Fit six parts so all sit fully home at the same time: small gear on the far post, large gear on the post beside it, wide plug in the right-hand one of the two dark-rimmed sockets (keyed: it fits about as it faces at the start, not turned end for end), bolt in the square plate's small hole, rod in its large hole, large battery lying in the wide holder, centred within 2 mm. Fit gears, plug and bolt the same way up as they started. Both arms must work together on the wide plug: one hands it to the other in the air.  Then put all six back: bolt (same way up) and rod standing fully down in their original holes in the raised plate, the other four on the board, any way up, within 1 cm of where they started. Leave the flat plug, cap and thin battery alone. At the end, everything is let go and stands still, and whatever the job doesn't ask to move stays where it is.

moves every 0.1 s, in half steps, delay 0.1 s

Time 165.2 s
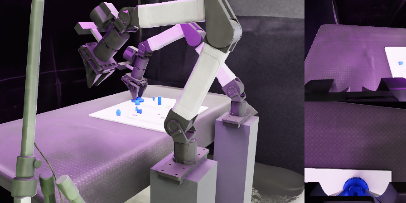C515 R478592610466592519549500587046 L453548482436565540552499585028

R503498497
R504498499
R503476497503500503500
R503454497503500506500
R507428473503500508500
R506402448504500513500
R501402429503502514500
R497414411502502513500
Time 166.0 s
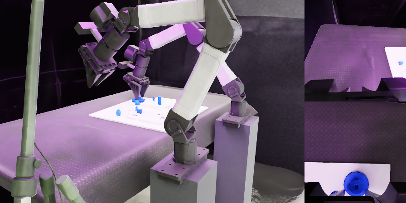C515 R482587606468593519549500587046 L453548482436565540552499585028

R495438407499502510500
R505462408497504506500
R510468409496506504500
R510464412494506506500
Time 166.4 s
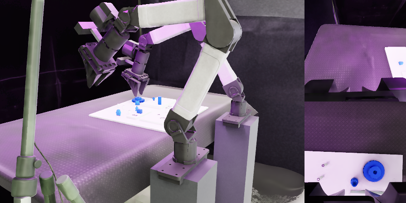C515 R481584592468593517548501588046 L453548482436565540552499585028

R505458411496506507500
R504456409496508507500
R505458411496508507500
R505460411496508507500
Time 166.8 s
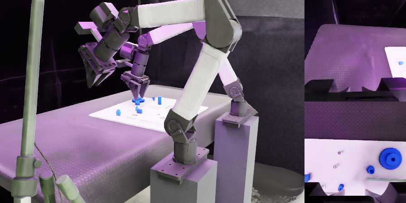C515 R483584576472595514549502587046 L453548482436565540552499585028

R508462411496508507500
R507462415495508509500
R507472412494506506500
R507478418494506503500
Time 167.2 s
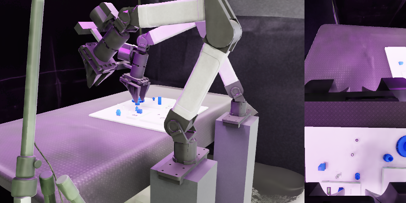C515 R484584564475596512549502587046 L453548482436565540552499585028

R506480439494506503500
R502494460496506501500
R500508477497506500500
R500508486
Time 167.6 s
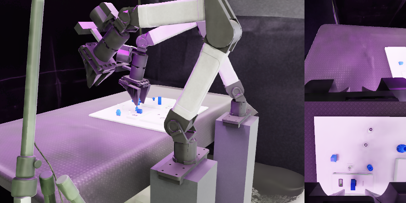C515 R485584555477597510550503586046 L453548482436565540552499585028

R500518492499504499500
R500520492500502497500
R498516490
R497516492499502499500
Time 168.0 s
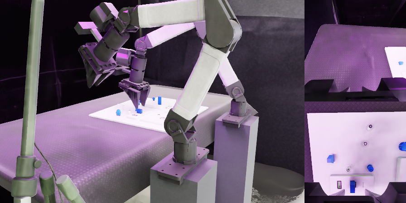C515 R485589555481598511552500585046 L453548482436565540552499585028

R494510492
R493510490499500501500
R491508492
R491508492499500501500
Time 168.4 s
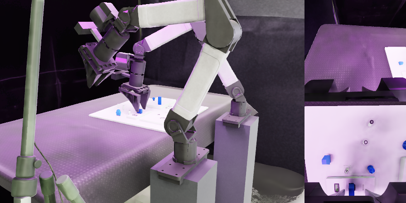C515 R486591555484598511552499585046 L453548482436565540552499585028

R490506490
R489500492
R489496492
R489496492
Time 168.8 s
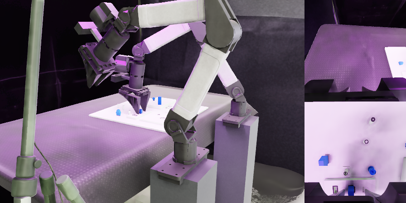C515 R486593555485598511552499585045 L453548482436565540552499585028

R489494492
R489494492
R489496492
R489496492
R490496493
R490496493
R490496493
R491496495
R491496495
R491496495
R493496493
R493496493
R491496495
R493496493
R491496495
R499468499500500508500
R506440503499500513500
R504442501499500513500
R510446504499500510500
R513460504
R516474504
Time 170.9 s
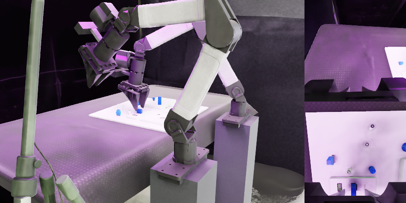C515 R484589554480597511552501585045 L453548482436565540552499585028

R516476504
R516476504
R513478504
R509484503
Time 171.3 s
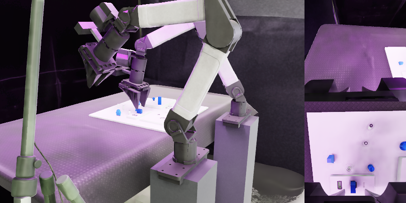C515 R485587554480597511552501585045 L453548482436565540552499585028

R507494501
R506502500
R503504500
R501502501
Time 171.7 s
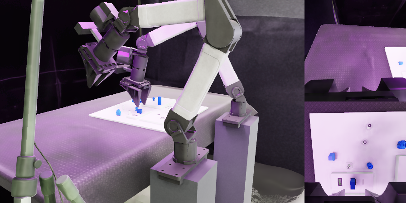C515 R486585554479597511552502585045 L453548482436565540552499585028

hold
R494498494500500503489
R489496492501500504489
R489498492
R489500497
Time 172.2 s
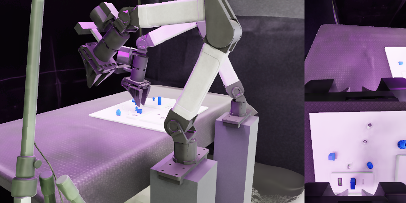C515 R486586554479597511552502585035 L453548482436565540552499586028

R489512497501500501500
R489520497501500499500
R490524496
R491530497501500496500
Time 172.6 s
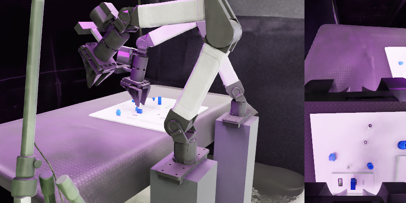C515 R486586554479597511552502585035 L453548482436565540552499586028

R491536497500500494500
R493540496500500492500
R491544497500500492500
R491542497501500493500
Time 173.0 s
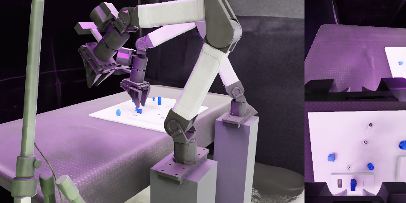C515 R486587554480597510552501585035 L453548482436565540552499585028

R489536497
R489528497
R491526497
R491524497
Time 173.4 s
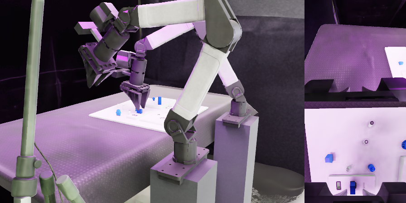C515 R486589554481598510552501585035 L453548482436565540552499585028

R491524497
R491524497
R493520496
R491508497
R490498499
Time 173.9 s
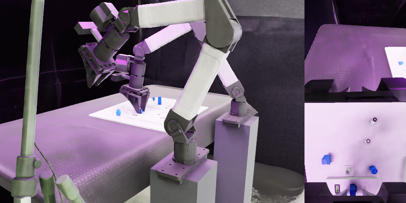C515 R486593554484598510552500586035 L453548482436565540552499585028

R492496500
R492496500
R496498501
hold
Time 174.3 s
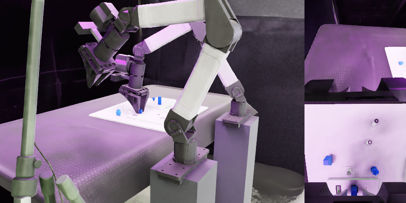C515 R485593554483598510552500586035 L453548482436565540552499585028

hold
hold
R499500501500500500465
R499500501500500500465
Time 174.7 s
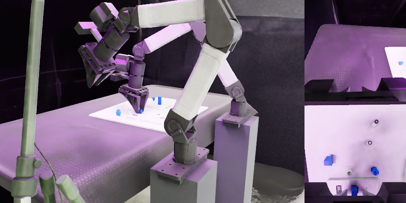C515 R485592554483598510552500585019 L453548482436565540552499585028

R500500500500500500480
R501500501501500499490
R501500501501500499490
R501500501500500500490
R501494501
R503490500
R501486501500500503490
R500480500
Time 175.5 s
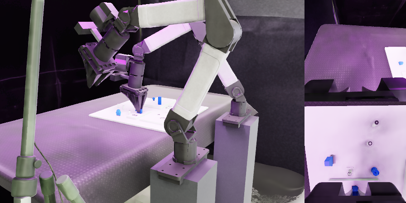C515 R484592554482598510552500585010 L453548482436565540552499585028

R501476501
R500470500500500506490
R500472500500500506490
R500474500500500506490
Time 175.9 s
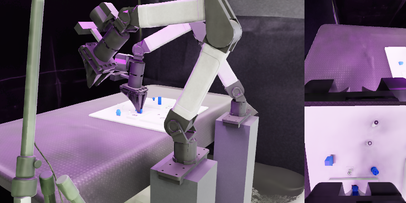C515 R485592554483598510552500585010 L453548482436565540552499586028

R500474500500500506490
R500474500500500506490
R500474500500500506490
R500474500500500506490
R500474500500500506490
R500478500
R500488500
hold
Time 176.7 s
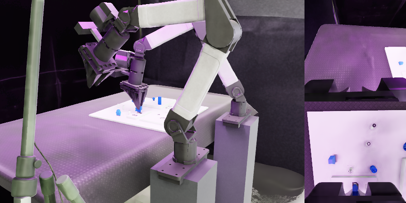C515 R484589554480597510552501585010 L453548482436565540552499586028

R503504500
R503504500
R501504501
R503504500
R501504501
R501504501
R501504501
R501504501
hold
R504478510500500506490
R507452518500500511490
R512444542502500513490
R517446566503500511490
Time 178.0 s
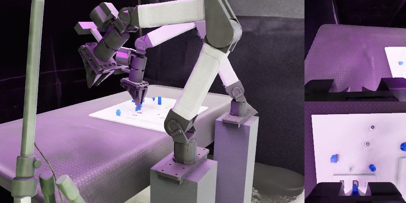C515 R484583555475596511552504585010 L453548482436565540552499586028

R523462583503498506490
R529486586
R527498584501494496490
R524502582501492496490
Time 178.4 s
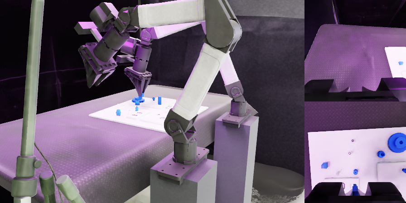C515 R486578568472595514555504584010 L453548482436565540552499586028

R518502556500492497490
R512502556501490499490
R511502563501490499490
R513502579501492499490
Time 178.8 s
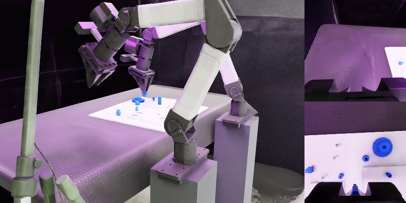C515 R489578579474595515555501584010 L453548482436565540552499586028

R505500564500494500490
R503504564500492500490
R503510566500492497490
R506516578499492496490
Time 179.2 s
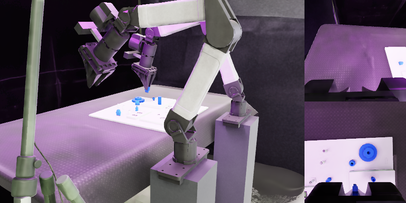C515 R492576591473595517555501584010 L453548482436565540552499586028

R505518564499494496490
R507518565499492496490
R506514569499492496490
R504514582499492499490
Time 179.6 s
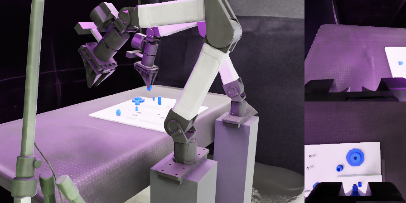C515 R494576603475595517555499584010 L453548482436565540552499586028

R504516565499494499490
R504532562497492494490
R503544558496492493490
R498548554494492494490
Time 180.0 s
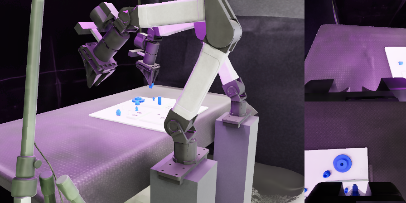C515 R495576613475595518555498584010 L453548482436565540552499586028

R502556541491494492490
R499554527491494492490
R493548513493494493490
R494546506494494494490
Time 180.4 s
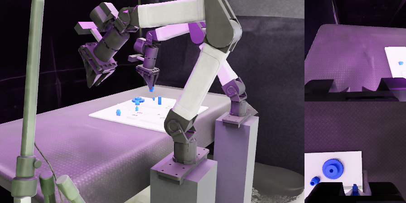C515 R496582619479596516554498584010 L453548482436565540552499586028

R496542504493496496490
R496540504493496496490
R494542506493496496490
R494542506494496497490
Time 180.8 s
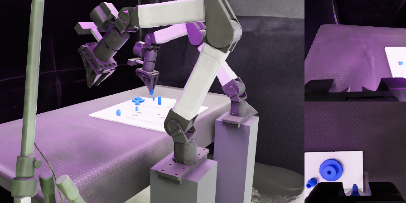C515 R496586619481597514554498584010 L453548482436565540552499586028

R494540506494496497490
R494538506494496497490
R494538506494498497490
R493532507
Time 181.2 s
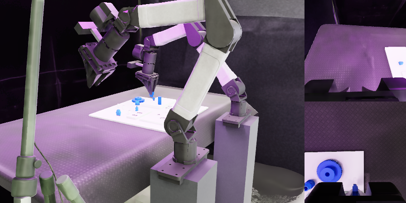C515 R496589619483598512553498585010 L453548482436565540552499586028

R493524507
R493520507
R493520507
R493520507
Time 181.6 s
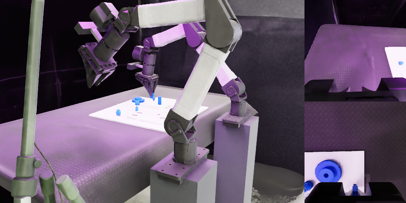C515 R496590619483598512553499585010 L453548482436565540552499586028

R494518506
R499512504
R499504504
hold
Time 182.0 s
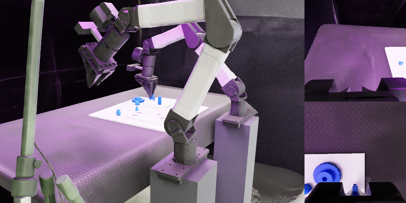C515 R496592619483598511553500585010 L453548482436565540552499586028

hold
hold
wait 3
R500502500501500499518
R500502500501500499518
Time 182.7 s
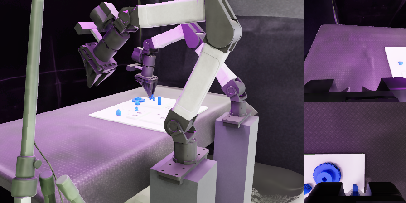C515 R495592619483598510552500585010 L453548482436565540552499586028

R500502500501500499517
hold
R501492499
R501492499
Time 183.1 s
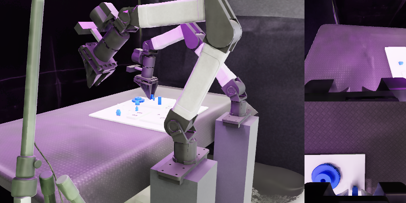C515 R495593619483598510552500585029 L453548482436565540552499586028

R503468497500500500506
R506444494500500500506
R515408487503500503511
R525382480503500506507
R546364464504500507512
